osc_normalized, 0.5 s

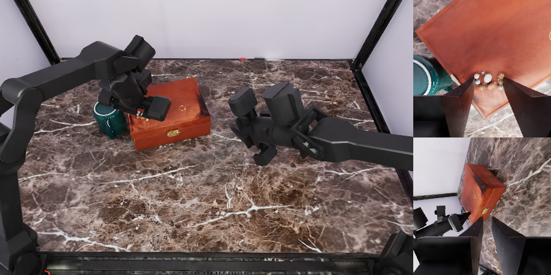R 307 -60 167, 55 62 -56, -37 -42 -83, 11. L 393 190 102, 21 -7 -97, -31 -95 0, 38. Camera -121 0 721, 58 1 -82, 2 -100 0

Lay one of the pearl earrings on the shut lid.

[0.000, 0.000, 0.000, 0.000, 0.000, 0.000, 0.72, 0.000, 0.000, 0.000, 0.003, 0.002, -0.003, -0.21]
